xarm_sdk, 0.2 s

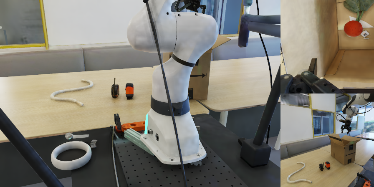R 531 -288 390, 12 26 -96, -33 -90 -28, 88. Camera -664 275 489, 90 -25 -35, -26 -96 0
arm.set_servo_cartesian([530.8, -287.8, 389.9, -163.5, -1.6, -20.5])
arm.set_gripper_position(850)

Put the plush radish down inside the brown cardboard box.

arm.set_servo_cartesian([531.8, -289.4, 390.0, -163.6, -1.5, -20.4])
arm.set_gripper_position(846)
